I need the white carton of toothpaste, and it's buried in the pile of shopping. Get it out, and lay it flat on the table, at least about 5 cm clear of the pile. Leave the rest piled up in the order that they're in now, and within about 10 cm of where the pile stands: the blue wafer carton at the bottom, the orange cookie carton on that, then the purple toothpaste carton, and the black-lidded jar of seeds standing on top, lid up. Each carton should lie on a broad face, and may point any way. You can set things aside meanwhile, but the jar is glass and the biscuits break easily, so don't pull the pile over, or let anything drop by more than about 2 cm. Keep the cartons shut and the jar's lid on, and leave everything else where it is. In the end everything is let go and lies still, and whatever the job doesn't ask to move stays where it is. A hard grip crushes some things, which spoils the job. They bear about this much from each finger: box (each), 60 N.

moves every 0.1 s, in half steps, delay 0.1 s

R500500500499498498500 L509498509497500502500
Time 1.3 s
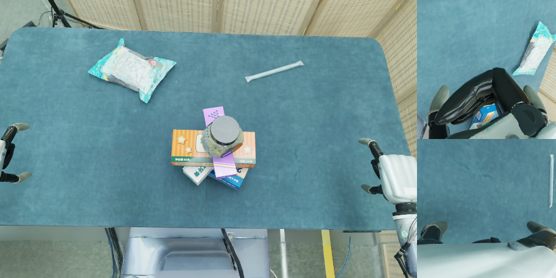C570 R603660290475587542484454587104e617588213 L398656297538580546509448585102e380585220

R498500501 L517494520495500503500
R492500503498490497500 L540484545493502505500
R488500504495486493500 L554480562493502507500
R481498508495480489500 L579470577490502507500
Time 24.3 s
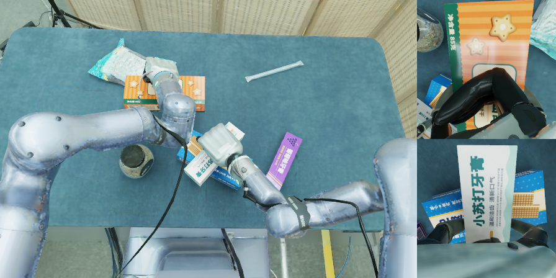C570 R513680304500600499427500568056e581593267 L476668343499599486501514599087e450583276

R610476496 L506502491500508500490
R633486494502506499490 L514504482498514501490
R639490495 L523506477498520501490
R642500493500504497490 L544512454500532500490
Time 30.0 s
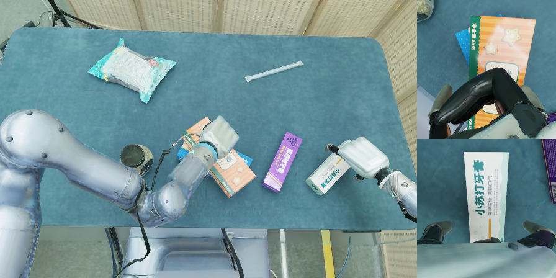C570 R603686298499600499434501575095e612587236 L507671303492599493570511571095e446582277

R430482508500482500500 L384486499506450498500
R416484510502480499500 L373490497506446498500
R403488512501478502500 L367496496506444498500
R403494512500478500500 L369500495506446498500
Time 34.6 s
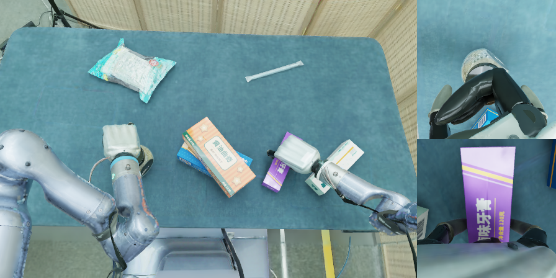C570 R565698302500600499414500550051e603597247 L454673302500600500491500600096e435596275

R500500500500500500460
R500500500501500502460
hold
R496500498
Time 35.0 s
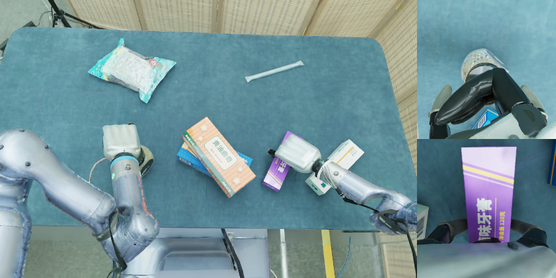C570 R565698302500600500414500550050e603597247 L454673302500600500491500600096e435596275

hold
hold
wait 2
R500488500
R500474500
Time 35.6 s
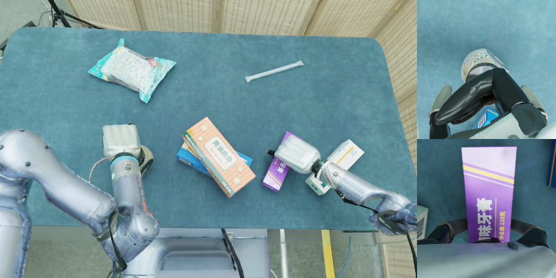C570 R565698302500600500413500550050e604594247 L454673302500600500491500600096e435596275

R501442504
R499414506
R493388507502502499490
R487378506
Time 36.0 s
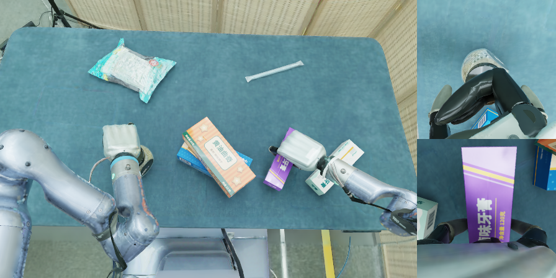C570 R564685301500600500413500550050e605584247 L454673302500600500491500600096e435596275

R470376509502504499490
R457380508
R436406506
R424430507502504499490
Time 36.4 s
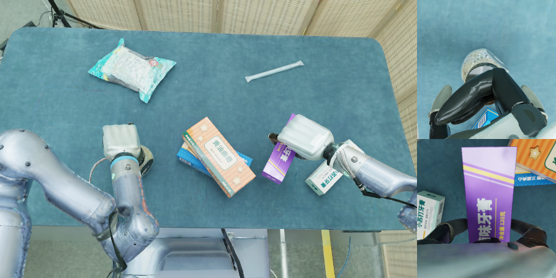C570 R556662302500600500414500552050e604563245 L454673302500600500491500600096e435596275

R401464502498506501490
R386488502497506502490
R374520496493506505490
R370538497495506503490
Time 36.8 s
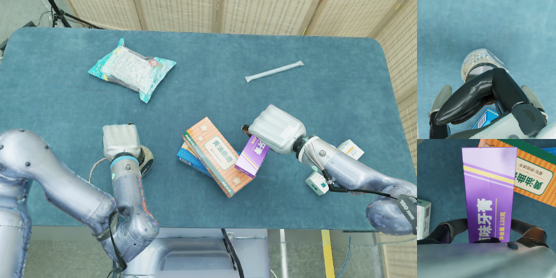C570 R533656304502600502416500554050e596561252 L454673302500600500491500600096e435596275

R388548494495506503490
R405548494495504503490
R438538495498504501490
R459526497
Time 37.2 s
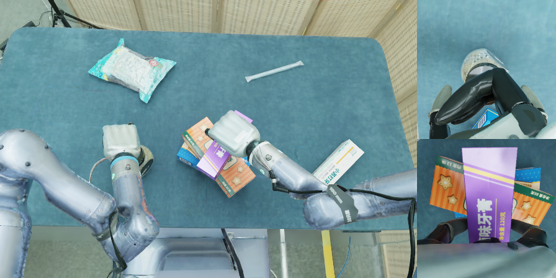C570 R516664304501600500418500557050e584571265 L454673302500600500491500600096e435596275

R482512498
R494504499
hold
hold
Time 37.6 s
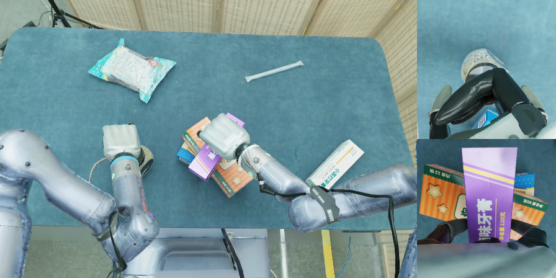C570 R513667303501600500418500558050e580575268 L454673302500600500491500600096e435596275

hold
R500514497 L502514499
R501524494 L503526498
R503524493 L502524496
R500516497 L499520498
R500512500 L500518500
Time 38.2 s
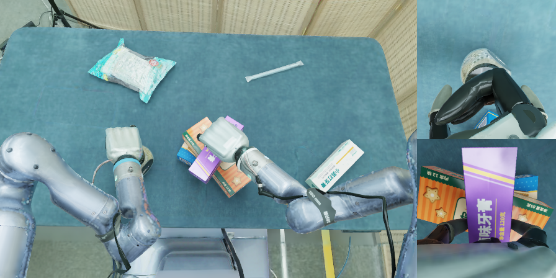C570 R513670303500600500418500558050e580578268 L455677302500600501491499600096e436598274

R502510499 L499518498
R502510499 L499518498e510500500
R502510499 L497518500e511500502
R502510499 L500516500
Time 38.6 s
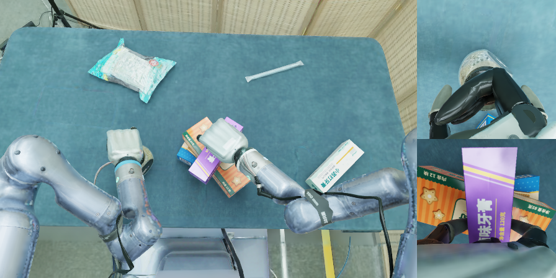C570 R513672303500600500418500558050e580580268 L455680302500600501491500600096e437600274

R502508499 L500510500
L502504499
hold
hold
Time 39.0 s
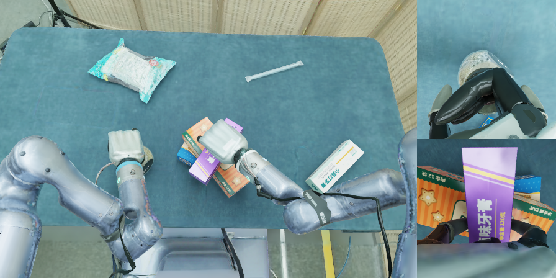C570 R513673303501600500418500557050e580581268 L455682302500600500491500600096e438600274

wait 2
R500500500498500501540 L498500501500500500460
R500500500498500501540 L498500501500500500460
R501498502500500500540 L498500501500500500460
R500500500500500500525 L498500501500500500460
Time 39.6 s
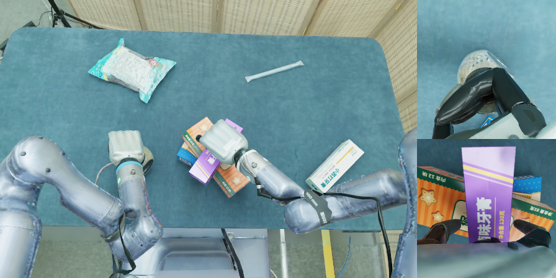C570 R513673303500600500418500557078e580581268 L455682302500600500491500600064e438600274

R500500500500500500516 L498500501500500500460
R500500500500500500507 L500500500500500500460
hold
hold
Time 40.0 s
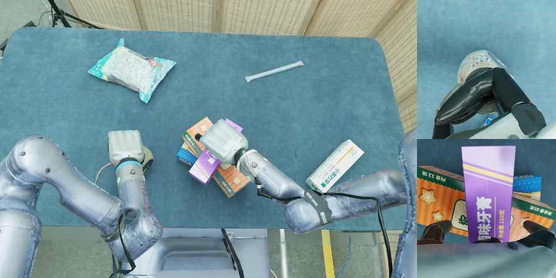C570 R513673303500600500418500558096e580580268 L455682302500600500491500600064e438599274

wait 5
R500490500 L500486500
R500480500 L500472500
R498462501 L507436507
R498450501 L517408510
R510456510500506500500 L544390520
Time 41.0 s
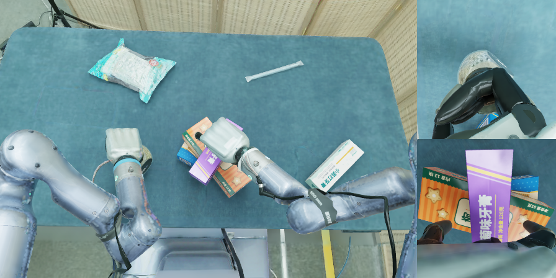C570 R513668302500600499418500558096e581576268 L455674301500600499491501600064e438594275

R524466517500512500500 L566386524
R550478529500518500500 L593394525e570412502
R568482540503522500500 L603406525e584416494
R590492551502526499500 L620422518
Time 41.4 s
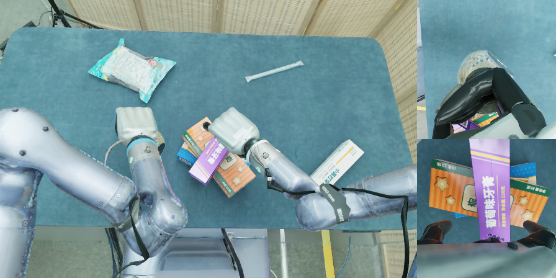C570 R519662306500600500424500565096e583569265 L469653305499600500491500600064e447580276

R601498556500528500500 L627434510
R605506558499530498500 L634452496
R601514553500528497500 L637462489
R584522543499524498500 L624480481e605488448
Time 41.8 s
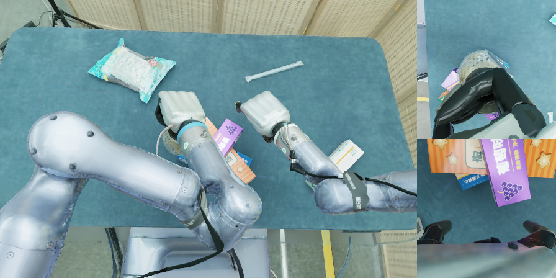C570 R538662318500600500438500578096e589567261 L494641307499600500491500600064e466573271

R570528533499522498500 L609490477e594496443
R539528517500514500500 L569504480
R519526506498510501500 L542514487
R506516501 L515510497
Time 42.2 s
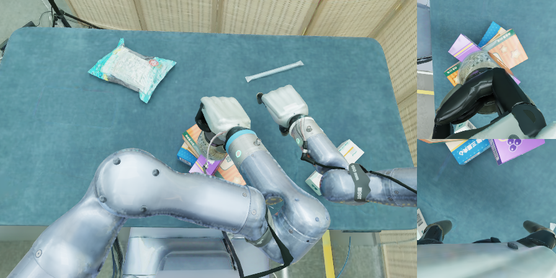C570 R550667324500600500449500586096e591570261 L512642303500600500491500600064e482573262

R503506500 L507500500
L502494503
L502496503
L502496503
L502496503
hold
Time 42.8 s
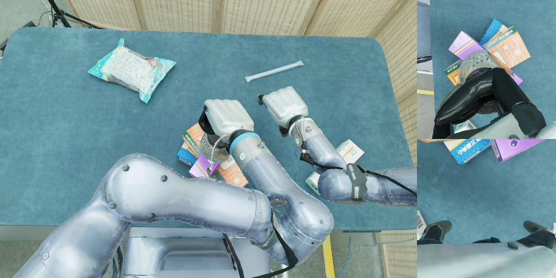C570 R551668324500600500450500587096e590571261 L513642303500600500491500600064e484574262

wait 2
L500508500
L500516497
L500520497
L499514498
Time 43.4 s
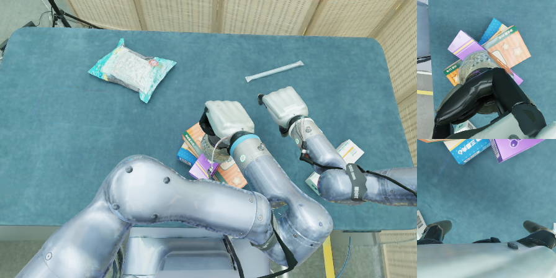C570 R551668324500600500450500587096e590571261 L513643303500600500492500600064e484575261

L498514501
L498516501
L498518501
L498516501
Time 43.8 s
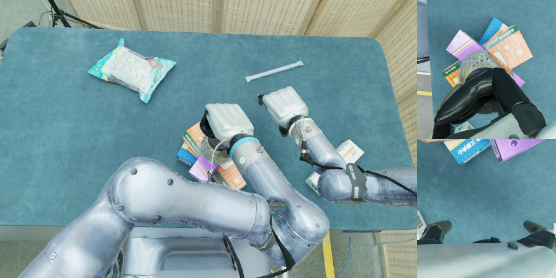C570 R551668324500600500450500587096e590571261 L514646303500600501492499600064e485576261

L497510500
L497506500
hold
hold
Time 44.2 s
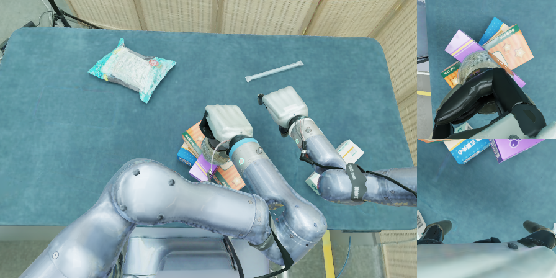C570 R551668324500600500450500587096e590571261 L513648303500600501492500600064e485577261

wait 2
L500502500500500500540
L500500500500500500540
L500500500500498500532
L499502498498498501510
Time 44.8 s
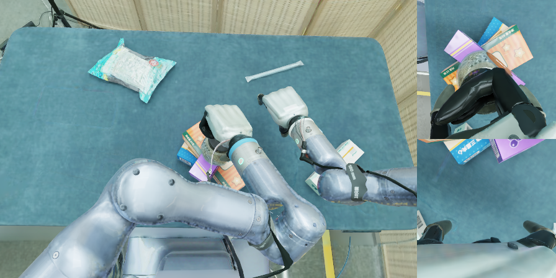C570 R551668324500600500450500587096e590571261 L513648303500600501491499600093e485577261

L500502497498500501505
hold
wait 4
L500486500
L500472500
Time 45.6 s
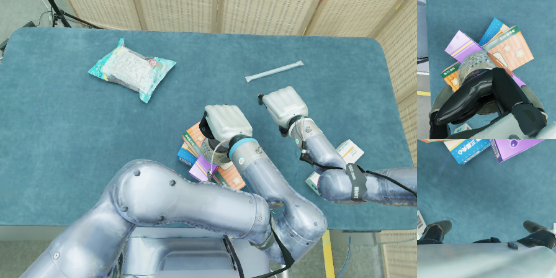C570 R551668324500600500450500587096e590571261 L513647303500600500491500600095e484576261

L495454503
L488446504
L456440511
L426442516
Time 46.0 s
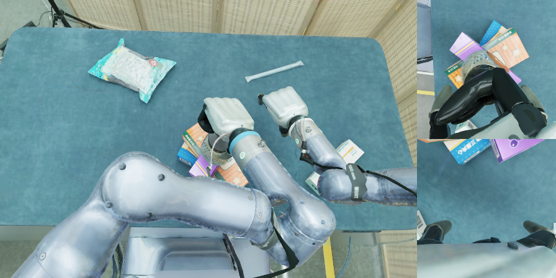C570 R551668324500600500450500587096e590571261 L512639303500600500492500600095e481571263

L404450524
L404458524
L428472516e434454515
L452482512e458462503
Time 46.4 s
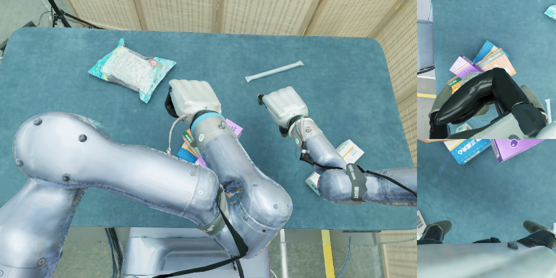C570 R551668324500600500450500587096e590571261 L495629307500600500491500600095e467563269

L479494505
L491498504
hold
L496500501
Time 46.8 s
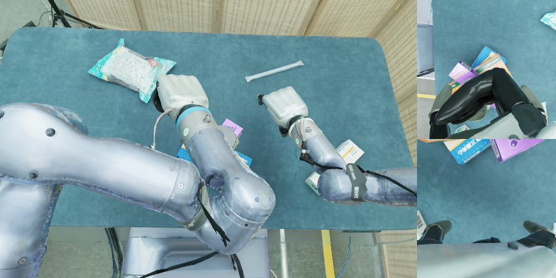C570 R551668324500600500450500587096e590571261 L491628308500600500491500600095e463559269

L496500501
L496500501
hold
hold
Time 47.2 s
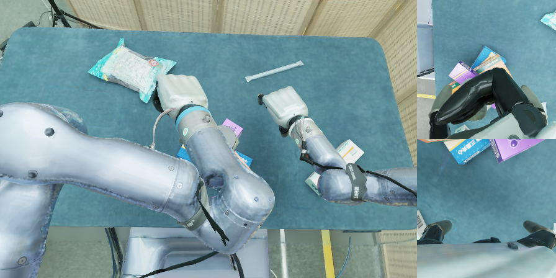C570 R551668324500600500450500587096e590571261 L491628308500600500491500600095e463559269

hold
hold
hold
hold
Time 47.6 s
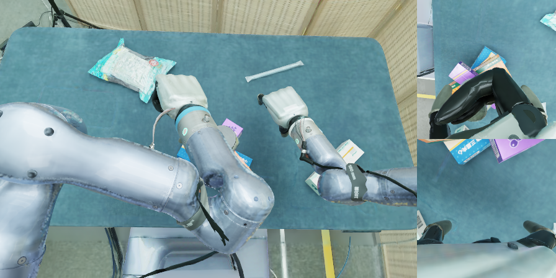C570 R551668324500600500450500587096e590571261 L491628308500600500491500600095e463559269

hold
hold
hold
hold
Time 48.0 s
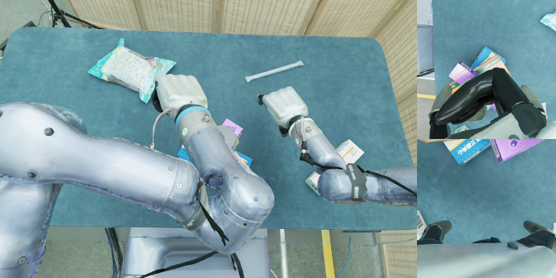C570 R551668324500600500450500587096e590571261 L491628308500600500491500600095e463559269

done
